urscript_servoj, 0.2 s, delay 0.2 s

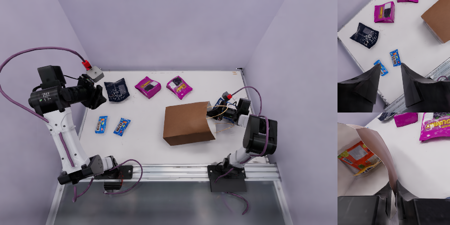R joints -16 93 36 14 -78 -18, 319 -224 114, 41 90 -15, 80 -44 -41, 8. L joints 19 74 112 -90 40 48, 241 295 395, 66 -45 -61, -64 -76 -13, 44. Camera -163 14 969, 49 -1 -87, -1 -100 1
servoj([-0.2785, 1.6232, 0.6325, 0.2416, -1.3529, -0.3181]) # right
rq_move(233) # right
servoj([0.3351, 1.2893, 1.9547, -1.5677, 0.6942, 0.8459]) # left
rq_move(130) # left

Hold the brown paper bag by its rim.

servoj([-0.2908, 1.7488, 0.5740, 0.4749, -1.4047, -0.2080]) # right
rq_move(255) # right
rq_move(128) # left
